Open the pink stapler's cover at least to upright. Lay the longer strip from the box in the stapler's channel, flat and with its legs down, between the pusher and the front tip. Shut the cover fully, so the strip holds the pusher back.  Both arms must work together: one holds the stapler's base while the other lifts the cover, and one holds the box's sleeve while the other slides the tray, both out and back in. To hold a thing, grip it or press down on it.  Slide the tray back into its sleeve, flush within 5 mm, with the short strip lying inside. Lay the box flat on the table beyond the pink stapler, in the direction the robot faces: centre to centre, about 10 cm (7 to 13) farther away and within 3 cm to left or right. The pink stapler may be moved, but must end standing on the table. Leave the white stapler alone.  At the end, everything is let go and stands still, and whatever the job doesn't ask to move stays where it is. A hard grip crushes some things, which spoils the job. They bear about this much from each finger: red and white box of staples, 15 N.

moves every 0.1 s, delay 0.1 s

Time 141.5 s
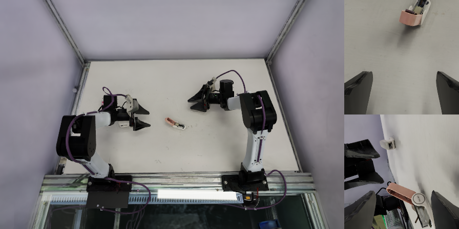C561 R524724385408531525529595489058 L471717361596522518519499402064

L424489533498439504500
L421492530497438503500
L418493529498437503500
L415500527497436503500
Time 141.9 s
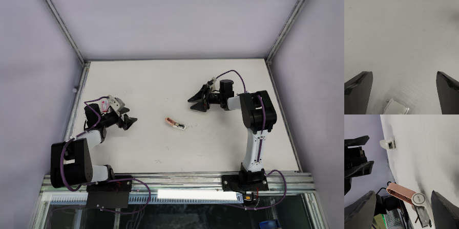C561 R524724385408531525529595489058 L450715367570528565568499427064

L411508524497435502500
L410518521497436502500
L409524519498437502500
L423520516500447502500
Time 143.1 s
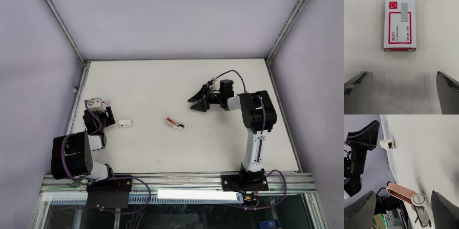C561 R524724385408531525529595489058 L412727373485540591599501516064

L495492506504498501500
L497495504
L499497503
L500497502
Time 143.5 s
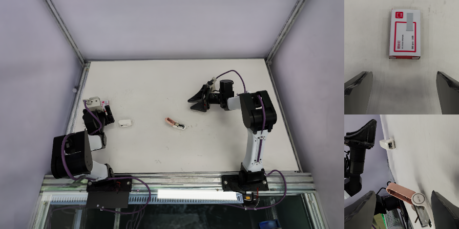C561 R524724385408531525529595489058 L410726375483536592598501518064

L500498502
L500498502
L500499502
hold
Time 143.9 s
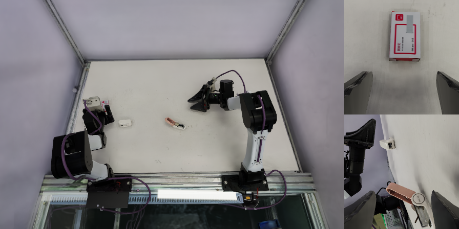C561 R524724385408531525529595489058 L410725375483536592598501518064

hold
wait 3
L500503503
L499505507
L498511515500502500500
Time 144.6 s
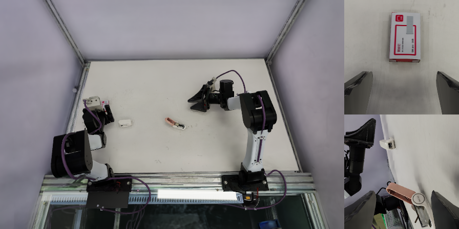C561 R524724385408531525529595489058 L410726376483536592598501518064

L497513521
L496512523
L497507522503502501500
L498502519504502501500
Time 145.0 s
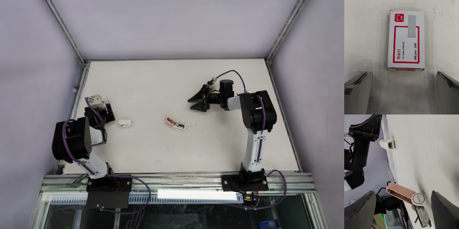C561 R524724385408531525529595489058 L409732381483539590598501518064

L499500517504502501500
L500500512503502500500
L501501509502502500500
L502499505
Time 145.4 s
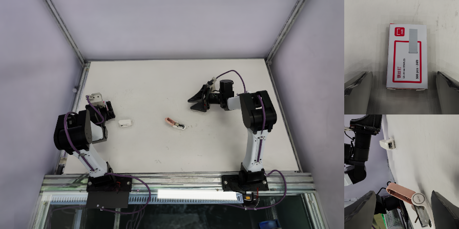C561 R524724385408531525529595489058 L408734385483537591598501518064

L502499502
L502499501
L502500500
L502499500
L502500500
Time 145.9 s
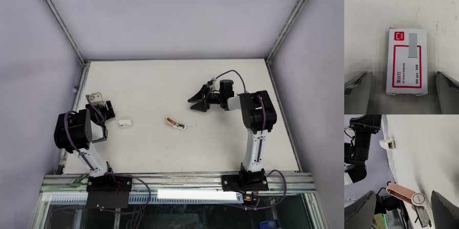C561 R524724385408531525529595489058 L408734386483537592598501518064

L502500500
hold
hold
hold
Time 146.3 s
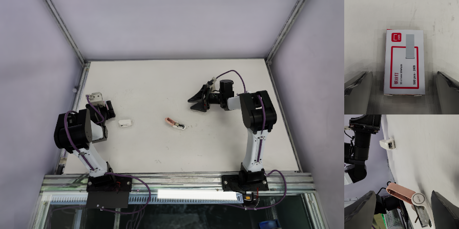C561 R524724385408531525529595489058 L409733386484536592599500517064

L500501499500500500495
L500501499500500500495
L500501499500500500491
L500501499500500500491
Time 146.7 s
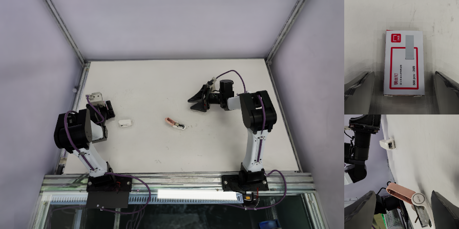C561 R524724385408531525529595489058 L409733387485536592599500516059

L500501499499500500491
L500502498499500500491
L500502498499500500491
L500502498499500500491
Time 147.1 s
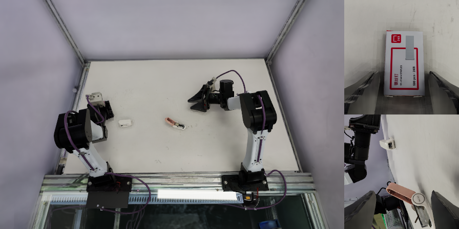C561 R524724385408531525529595489058 L409733387485535592599500516047

L500502498499500500491
L501502499499500500492
L501502499499500500494
L501502499499500500495
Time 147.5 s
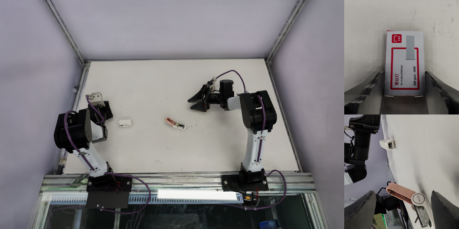C561 R524724385408531525529595489058 L408733387485535592599500517040

L501502499499500500495
L500501499499500500506
L500502499
L501502499
L501501499
L500501499
L500501499
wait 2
L500497499
L500493499
L508484499500504500500
L515476500500507500500
L535472502502517500500
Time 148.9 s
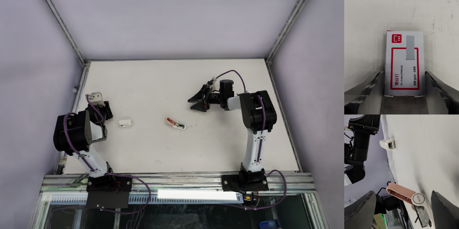C561 R524724385408531525529595489058 L409732385485538591599500516040

L551471503503526500500
L569477504502535500500
L577482502501539500500
L580485503502541499500
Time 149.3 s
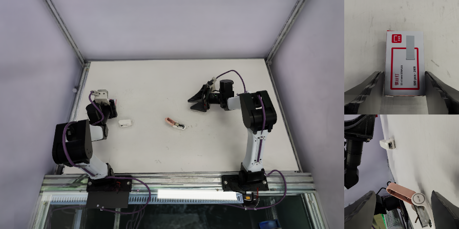C561 R524724385408531525529595489058 L422726385506538592600500494040

L582484504503542499500
L582485504504543499500
L583488503504544499500
L582493501503544498500
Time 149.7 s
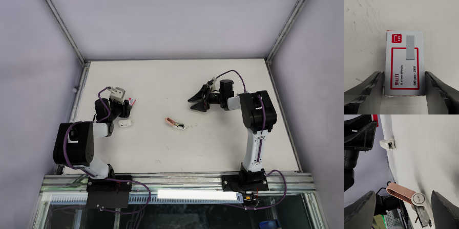C561 R524724385408531525529595489058 L446723385541538583589500455040

L582496498502544498500
L581496496502543498500
L581495495502544498500
L580500494502543498500
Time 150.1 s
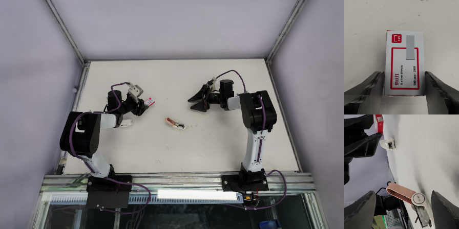C561 R524724385408531525529595489058 L470723386571538559564499423040

L579505492501543498500
L575511489500542498500
L572514488499541498500
L557516488499534498500
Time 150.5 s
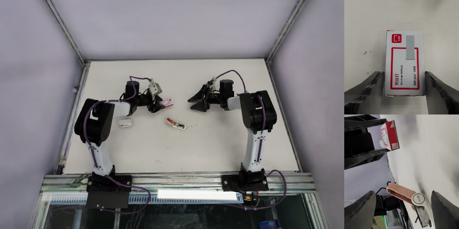C561 R524724385408531525529595489058 L493725386589537527529500404040

L543518487499528497500
L523519486498518498500
L512519489498512497500
L506513492499507497500
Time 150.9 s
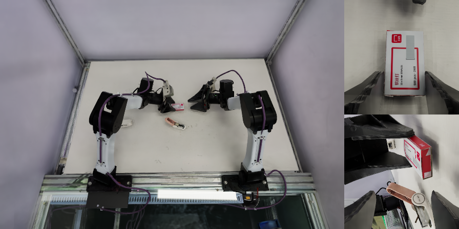C561 R524724385408531525529595489058 L506731384592538504505499400040

L506507496500505496500
L505505497499504497500
L504505497499503498500
L503505497499503498500
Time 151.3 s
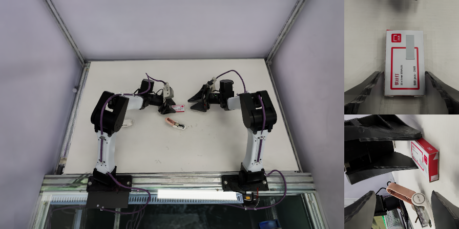C561 R524724385408531525529595489058 L506733383593537502502500400040

L503505497499503498500
L503505498499502498500
L503505498499502498500
L503505498
L501505499
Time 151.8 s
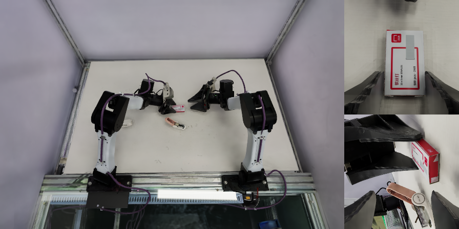C561 R524724385408531525529595489058 L507733383594535500500500400040

L500505499
L499505499
L499505499
L499505499
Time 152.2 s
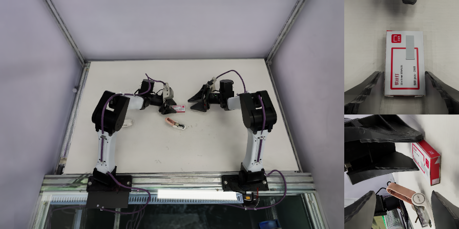C561 R524724385408531525529595489058 L507733383594534499499501400040

L499505499
L498505499
L498505499
L498504499
L499504499
L499504499
R500502501 L498504499
R499504501 L499504499
R495508502 L499504499
R492512503 L499504499
R488513503 L499504499
R485516503 L499504499
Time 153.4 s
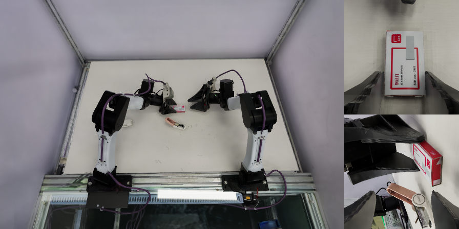C561 R524724385408530526528595490058 L507733383594534499499500400040

R484517501 L499504499
R485517501497500500500 L499503499
R490515501497500500500 L499503499
R494514502497501500500 L499503499
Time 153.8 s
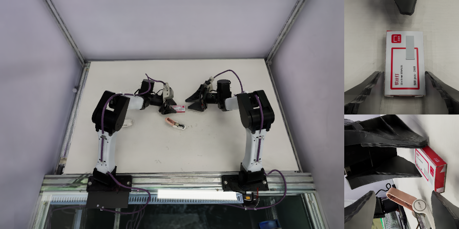C561 R521724386408529525528596492058 L507733383594534499499500400040

R495514501497501500500 L499503499
R496515500497501499500 L499503499
R496515500497501499500 L499503499
R496516499496500499500 L499503499
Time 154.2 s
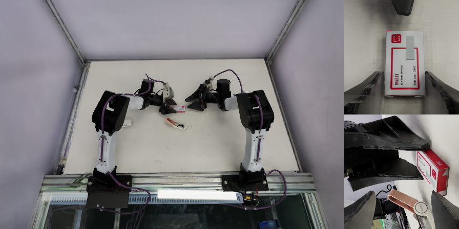C561 R520724386408529526528596492058 L507733383594534499499500400040

R496514499496500499500 L499503499
R497509499 L499503499
R498502500 L499503499
R500498501 L499503499
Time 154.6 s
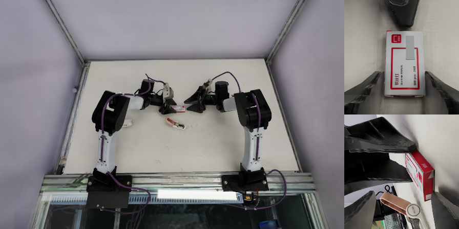C561 R519728386408531525529595488058 L507733383594534499499500400040

R500498501 L499503499
L499503499
L499503499
L499503499
R499499500 L499503499
R497499500 L499503499
R493499500 L499503499
R490500499 L499503499
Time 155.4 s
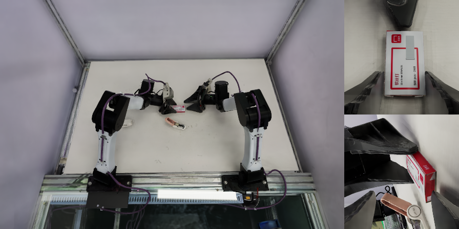C561 R519728386408531525529595488058 L507733383594534499499500400040

R487500499 L499503499
R486500500 L499503499
R486501502 L499503499
R486501503 L499503499
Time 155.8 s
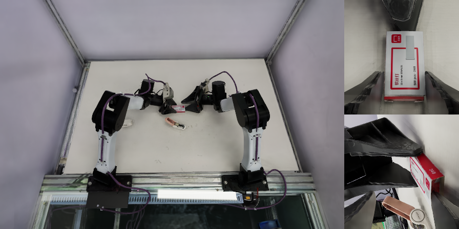C561 R515728385408531525529595488058 L507733383594534499499500400040

R488500502 L499503499
R490499502 L499503499
R493498502 L499503499
R495497502 L499503499
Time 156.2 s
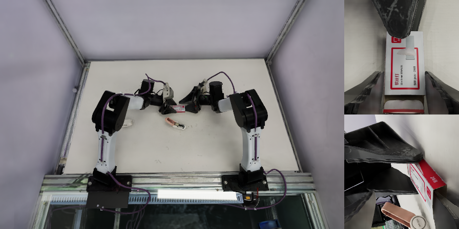C561 R513729386409532525530595487058 L507733383594534499499500400040

R500497502 L499503499
R505496501 L499503499
R516493501 L499503499
R527489501 L499503499
R534482500508496500500 L499503499
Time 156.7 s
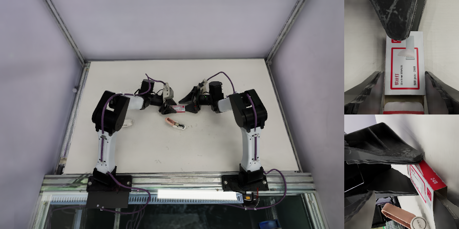C561 R513729386409532525530595487058 L507733383594534499499500400040

R538475498514493498500 L499503499
R527475495530484495500 L499503499
R515477492545475492500 L499503499
R506485491557468490500 L499503499
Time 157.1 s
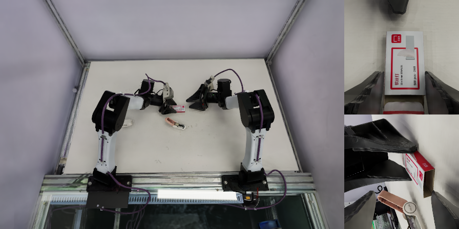C561 R523725388409532525535594507058 L507733383594534499499500400040

R504493488563465489500 L499503499
R503497487567463490500 L499503499
R501497486570462492500 L499503499
R499495487571462495500 L499503499
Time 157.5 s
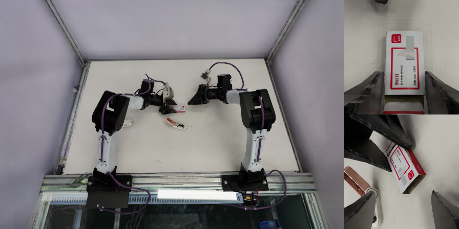C561 R524726388407533516536573558058 L507733383594534499499500400040

R498493487572461497500 L499503499
R498490488561466499500 L499503499
R498487490551471501500 L499503499
R498486490535480503500 L499503499
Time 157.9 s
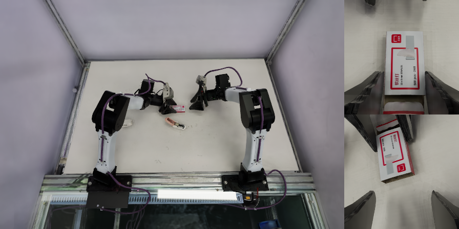C561 R525728386406534506516526595058 L507733383594534499499500400040

R498486490520487504500 L499503499
R497486490510492504500 L499503499
R497486489505494504500 L499503499
R497485489502495505500 L499503499
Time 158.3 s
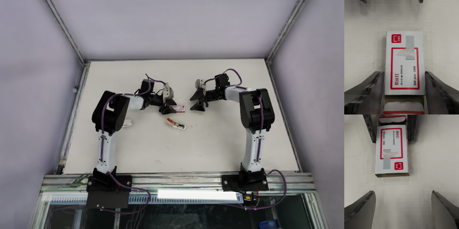C561 R525728386406534503505504600058 L507733383594534499499500400040

R497485489501496505500 L499503499
R497486491500497504500 L499503499
R498491492499498503500 L499503499
R499499493 L499503499
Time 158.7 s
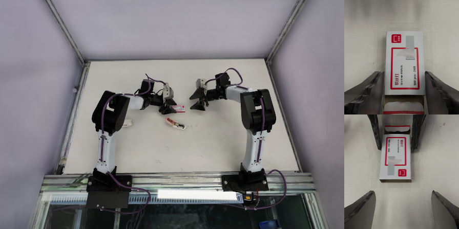C561 R524724385405531501501500600058 L507733383594534499499500400040

R500505495497500500500 L499503499
R501507496497500499500 L499503499
R501506498 L499503499
R501505499 L499503499
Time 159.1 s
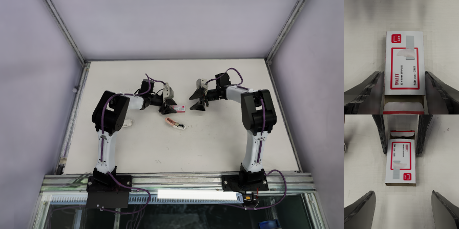C561 R524723384404529500500502600058 L507733383594534499499500400040

R501504501 L499503499
R501504501 L499503499
R500504501 L499503499
R500504502 L499503499
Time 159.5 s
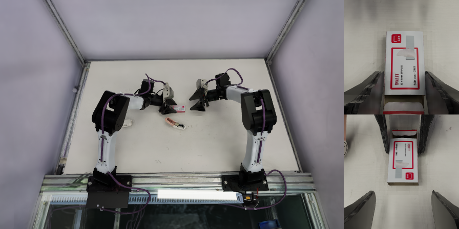C561 R524724384404530499500503600058 L507733383594534499499500400040

R500504502 L499503499
R500503502 L499503499
R500503502 L499503499
R500503502 L499503499
R500503502 L499503499
R500503502 L499503499
R500501502 L499503499
R500499502 L499503499
R500499502 L499503499
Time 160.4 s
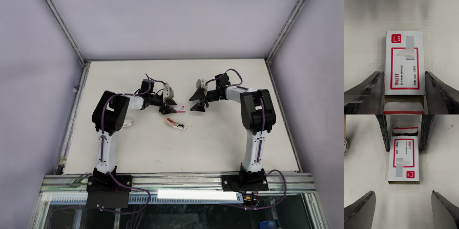C561 R524725383405530499500504600058 L507733383594534499499500400040

R500499502 L499503499
R500498502 L499503499
R500498502 L499503499
R500499502 L499503499
R500499502 L499503499
R500498502 L499503499
R500498502 L499503499
R500498501 L499503499
L499503499
L499503499
L499503499
R496501500500500500506 L499503499499500501522
R492503499500500500506 L499503499499500501522
R485508498500500500505 L499501499499500501518
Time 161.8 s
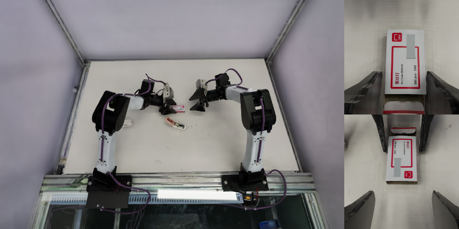C561 R523725384405530500500502600061 L507733383594534500500500400052

R481513496 L500501497
R482518494 L498500496
R485523493496502500500 L497500496
R489524495495502499500 L493499496
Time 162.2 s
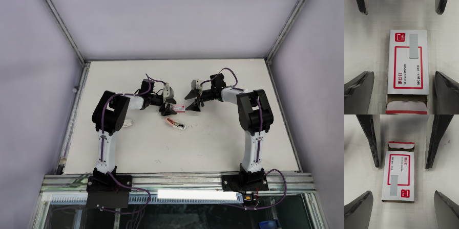C561 R517725384404529499499498600063 L507733384594534501501501400061

R491523496495502499500 L490498496
R494519496496502499500 L487497495
R496516495496502499500 L485497494
R499513495496502499500 L483497494
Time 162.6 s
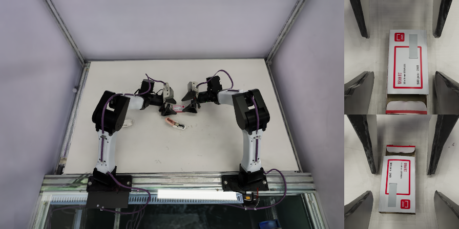C561 R513728385404529500499499600063 L507733384594534500500501400061

R501513494496501499500 L481497495
R502514493495501499500 L484497496
R503514492495501499500 L486498496
R503514492495501499500 L488498497
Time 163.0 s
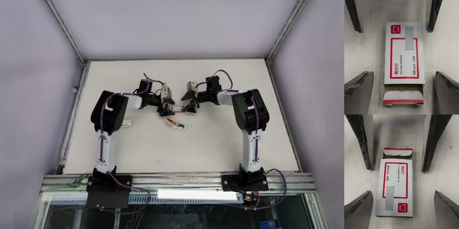C561 R513728385404529500500498600063 L505733383594534498498500400062

R503514492495501499500 L489498497
R503512493496500499500 L489498497
R502508496497500499500 L489498498
R501503498 L491498498
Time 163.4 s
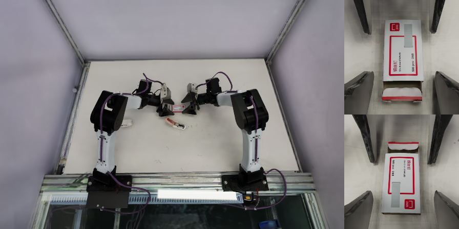C561 R513731384405530500500502600063 L504733383594534498498500400062

L495498499
L497498500
L498498500
L498498500
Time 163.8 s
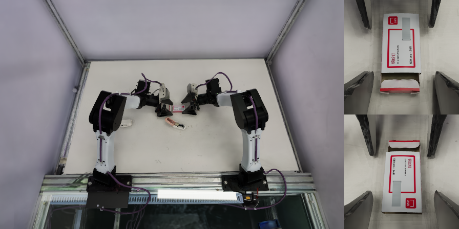C561 R513732383405530500500502600063 L502733382594535498498500400062

L499498500
L499498500
L499498501
L499498501
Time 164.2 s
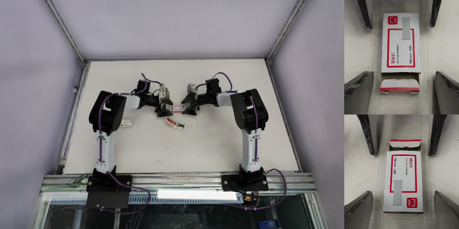C561 R513732383405530499500503600063 L502733382594535498498500400062

L499498501
L499498500
L499498501
L499498501
L498497501
L497497502
L496497502
L496498503
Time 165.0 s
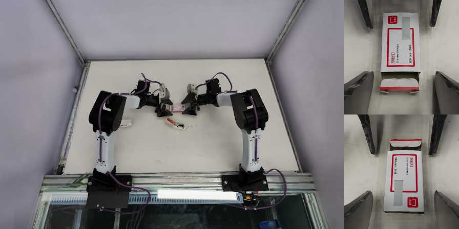C561 R513732383405530499500503600063 L502733382594535498498500400062

L497498503
L497497504
L498497504
L498497504
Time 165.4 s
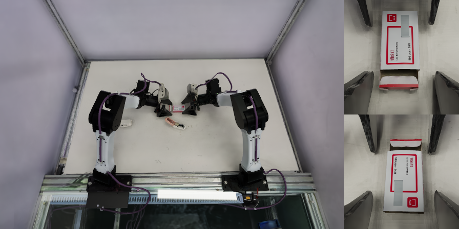C561 R513732383405530499500503600063 L501733382594535498498500400062

L499497504
L499497504
L499497504
L499497504
L499497504
L499497504
L499497504
L499497504
L499497504
R500500501500500500495 L499498504500499499495
R500501501500500500495 L499500504500499499495
R500500501500500500495 L499499504500499499495
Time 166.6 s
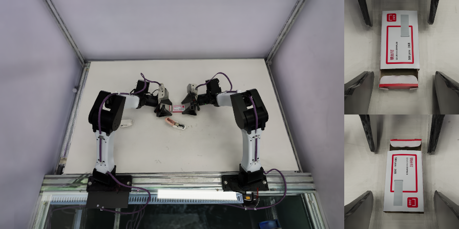C561 R513732383405530499500503600061 L501733382594534498498500400060

R500500500500500500491 L500499504500499500491
R500500501500500500495 L500499504500499500495
R500500501500500500491 L500499504500499500491
R500500501500500500491 L501499503500499500491
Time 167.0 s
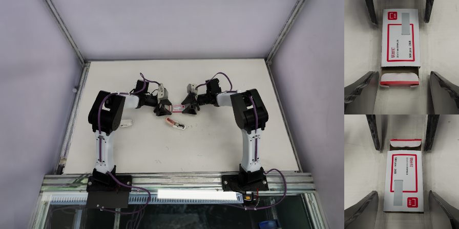C561 R513732383405530499500503600052 L501733382594534498498500400051

R500500501500500500495 L501499503500499500495
R500500500500500500491 L499500503500499500491
R500500500500500500491 L498499503500499500491
R500500500500500500491 L492499503500499500495
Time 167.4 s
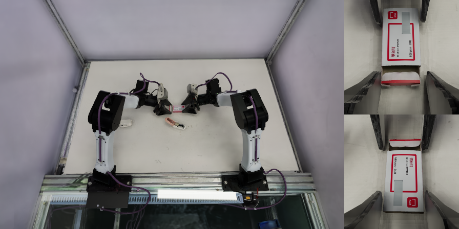C561 R513732383405530499500503600043 L500733382594534498498500400042

R500500501500501500494 L488499503500499500493
R500501501501501500495 L482499502500499500494
R500501501501501500495 L479499502500499500495
R500501501501501500506 L478500502
